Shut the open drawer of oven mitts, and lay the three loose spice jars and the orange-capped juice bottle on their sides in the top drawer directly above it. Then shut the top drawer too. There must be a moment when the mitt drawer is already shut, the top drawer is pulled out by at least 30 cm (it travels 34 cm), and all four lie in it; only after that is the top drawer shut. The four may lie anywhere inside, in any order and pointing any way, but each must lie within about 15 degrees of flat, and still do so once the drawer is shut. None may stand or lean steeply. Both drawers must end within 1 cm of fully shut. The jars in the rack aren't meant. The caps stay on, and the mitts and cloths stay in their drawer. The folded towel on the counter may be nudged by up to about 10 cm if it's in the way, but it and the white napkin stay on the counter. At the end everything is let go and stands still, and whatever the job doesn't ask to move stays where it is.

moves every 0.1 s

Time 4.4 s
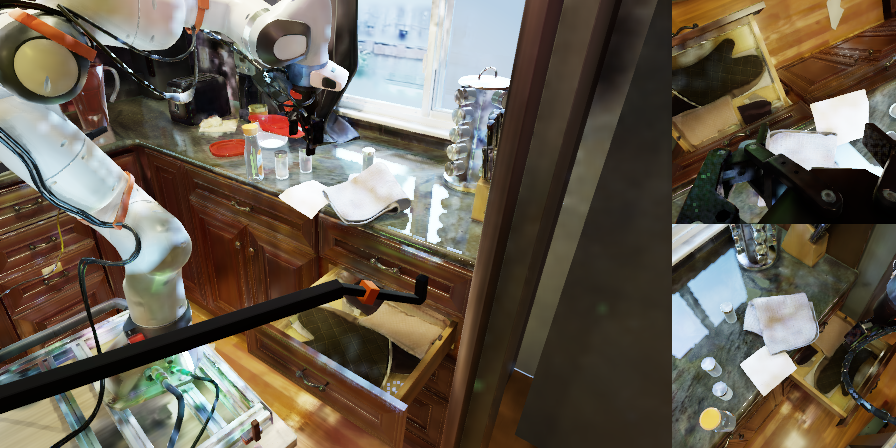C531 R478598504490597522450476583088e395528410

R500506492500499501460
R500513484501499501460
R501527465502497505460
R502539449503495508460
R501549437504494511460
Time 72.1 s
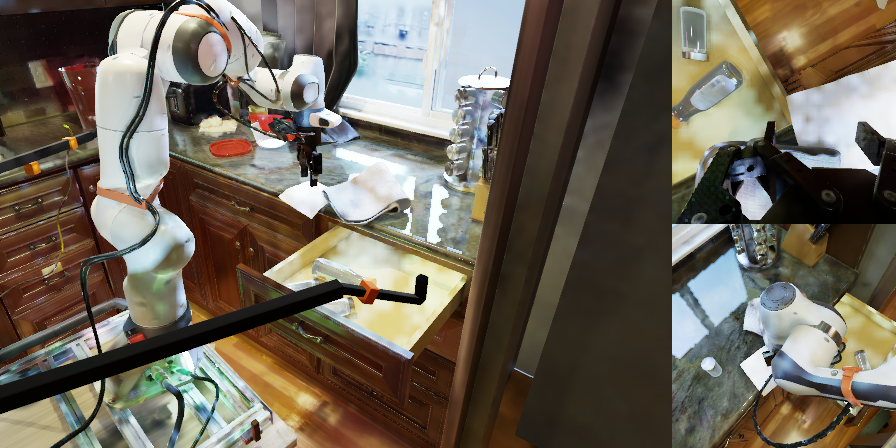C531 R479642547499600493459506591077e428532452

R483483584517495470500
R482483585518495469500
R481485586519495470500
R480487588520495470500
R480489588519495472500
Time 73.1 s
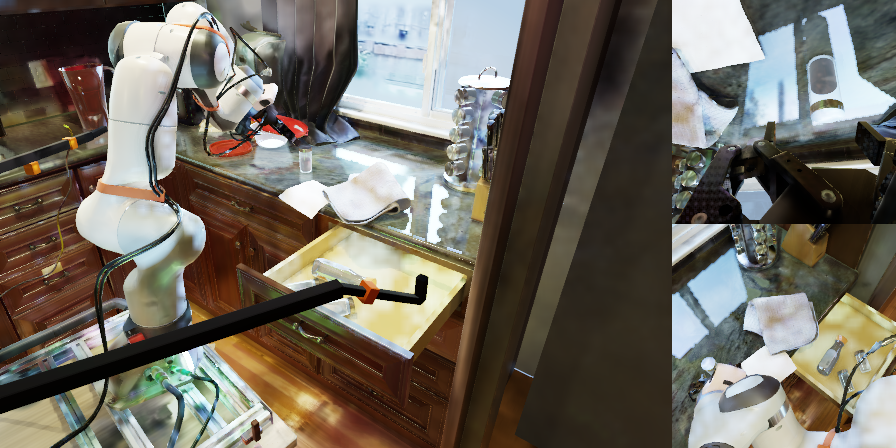C531 R465628601560573532452500588077e422538468

R496502530504498493500
R497502520502499495500
R498504514501499497500
R497504510501499497500
R497505509500498497500
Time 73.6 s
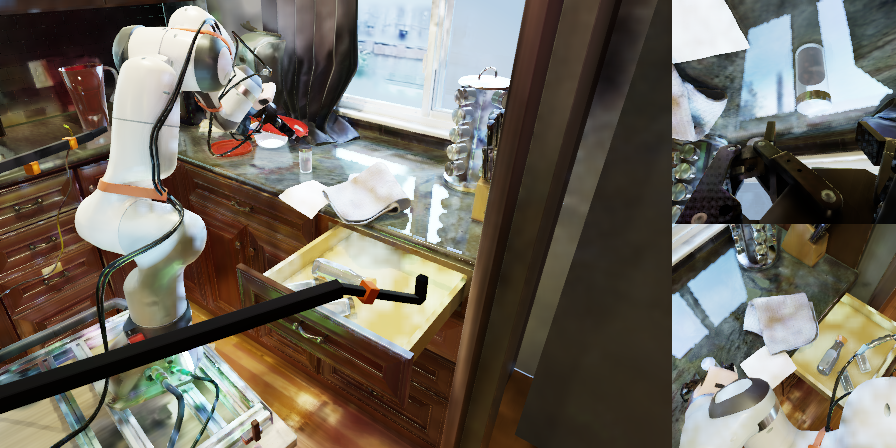C531 R465627605562571534453499588077e422540471

R496505509
R495506508
R497504506
R499502503
hold
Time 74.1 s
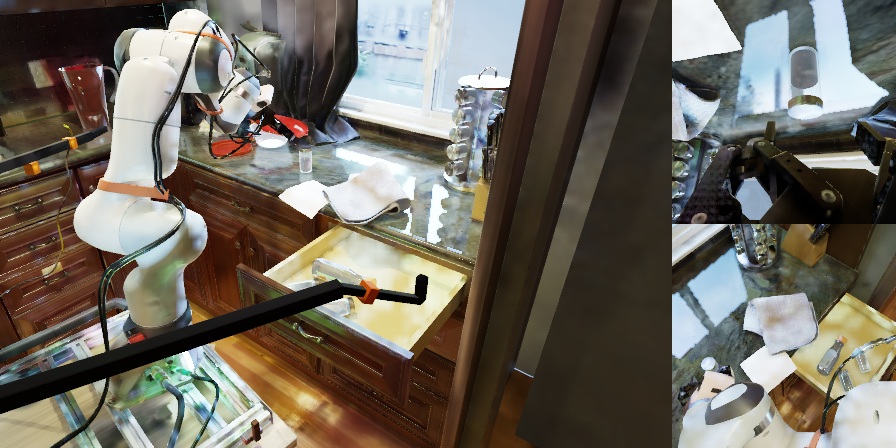C531 R464629607563569535451501587077e421542473

R502498499
R501498499
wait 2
R499500498
R499500498
R499500498
R499500498
R499500498
R499500498
R499500498
R499500498
R499500498
R499500498
R499500498
R503506500
R506513502
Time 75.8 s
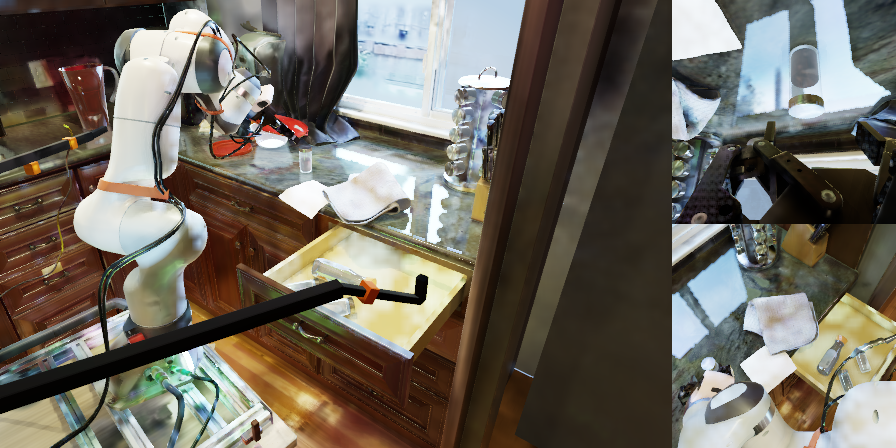C531 R464629607563569535451501587077e422542474

R512522505
R517531508
R520535512
R520536516
R518534520503499502500
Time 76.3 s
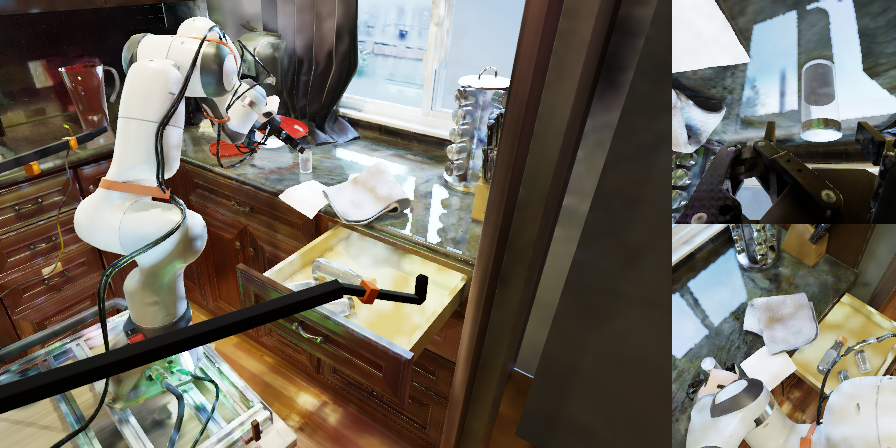C531 R469638606564569532452504588077e423545477

R518531522504499502500
R515526522504499502500
R514522521504499501500
R509514519503499501500
R506509517503499501500
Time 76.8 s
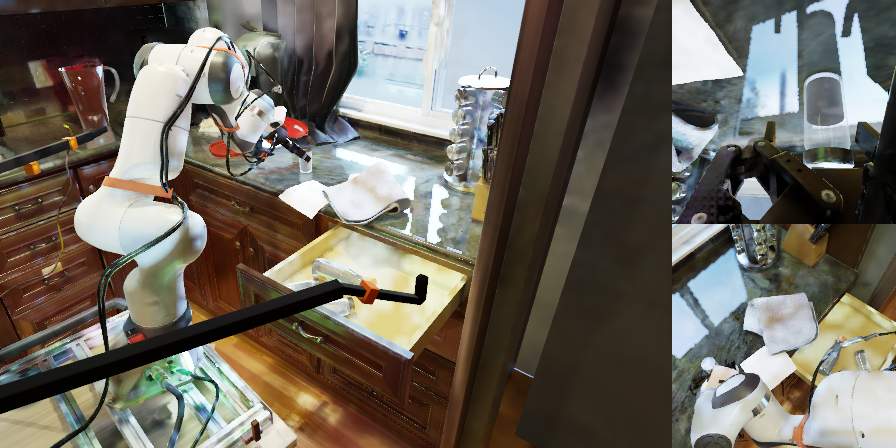C531 R473646608564570532452503588077e425549481

R504505515503499501500
R503503514503499501500
R503503512503499501460
R503504512503499501460
R503505510503499501460
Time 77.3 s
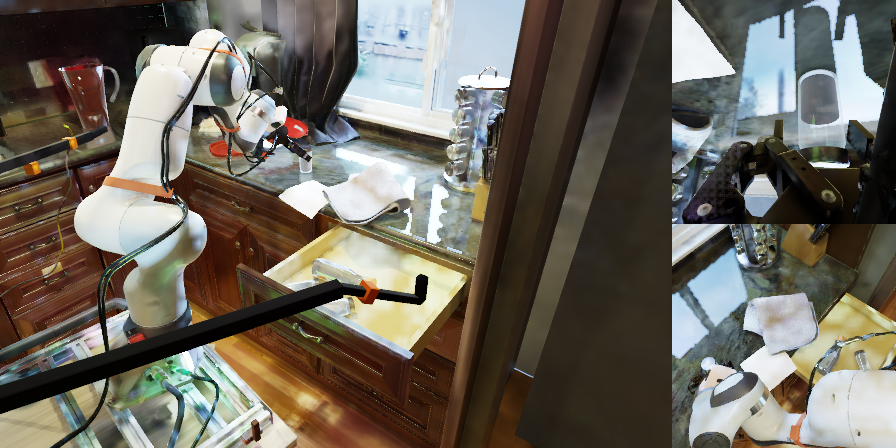C531 R473646611564569534452502588059e426551482

R503504508502499501460
R502503505501499501460
R500500502500500500460
R499500500500500500460
R499500498500500500460
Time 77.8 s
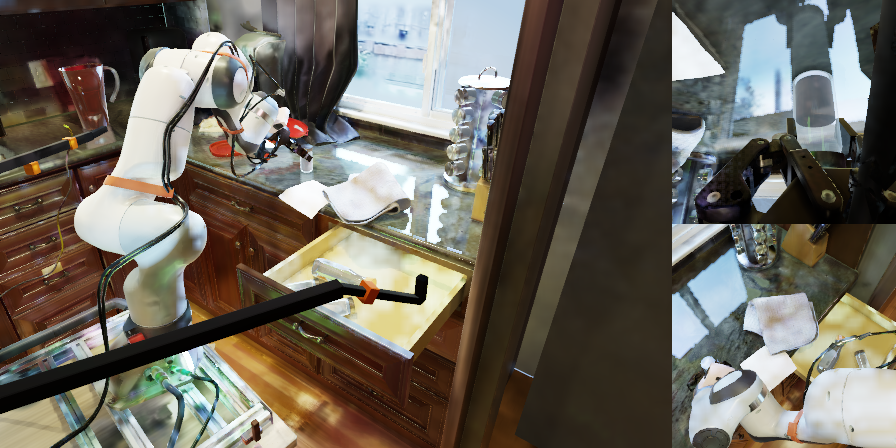C531 R474647613563569535451500587042e426552483

R499500498500500500460
R499500498
R499500498
R499500498
R499500498
R499500498
R499500498
R499500498
R499500498
R499500498
R499500498
R499500498
R499500498
R499500498
R499500498
R499500498
R499500498
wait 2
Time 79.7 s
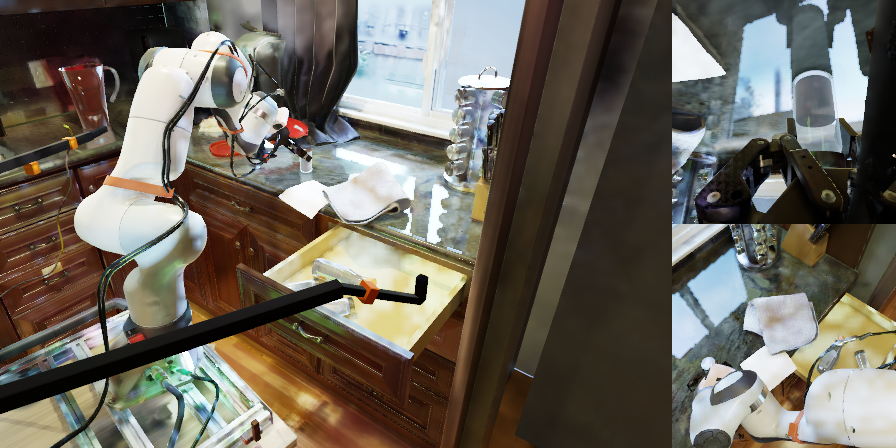C531 R474647612563569535451500587042e426551483

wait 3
R501489500
R501479500
R502457497499500502490
R503438494497500503490
R511444467491500511490
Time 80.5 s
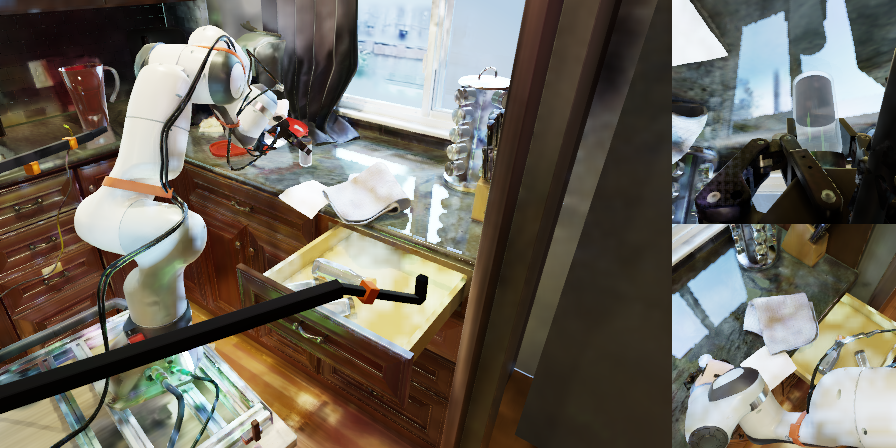C531 R474638612561571535452499587042e426548479

R519457441486500517490
R525478418482499522490
R527491407480498524490
R524499404479498525490
R519501405479498526490
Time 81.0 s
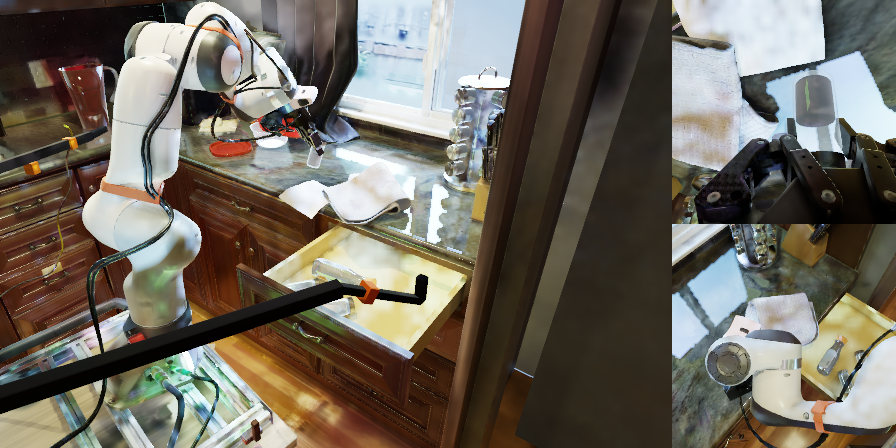C531 R486633584539590517453504588042e429538464

R516502409480498526490
R515502412481497527490
R515502415483497527490
R515502417484497527490
R517503419486498525490
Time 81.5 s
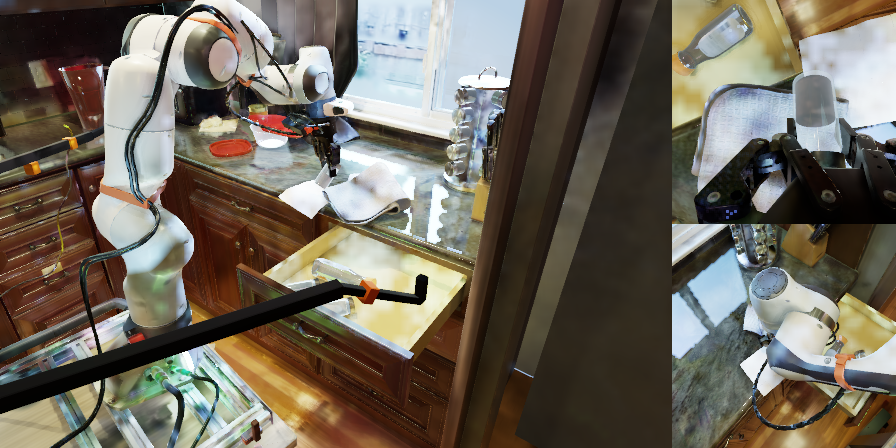C531 R494636552512599494453511587042e431534455

R518503420487498525490
R519503421489498524490
R519502423490498523490
R520504425492499522490
R521507428494499521490
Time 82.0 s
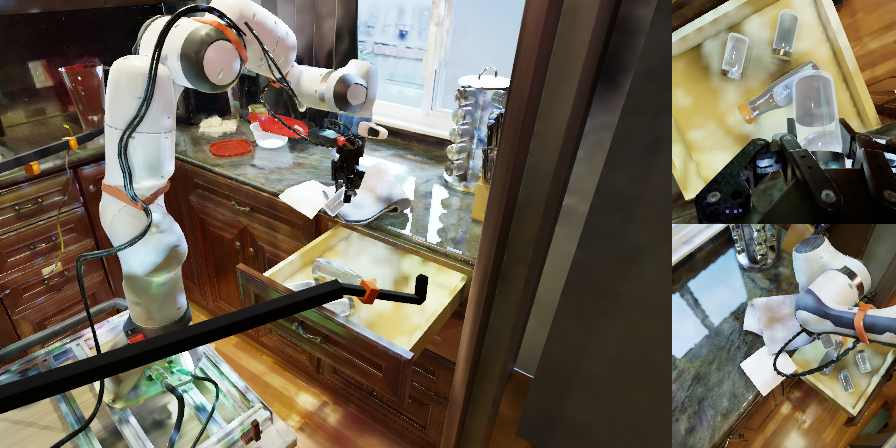C531 R504641515484596475451514586042e437534450

R521512430496499521490
R522516430497499520490
R523521431498499520490
R523524433498500519490
R523531435499499518490
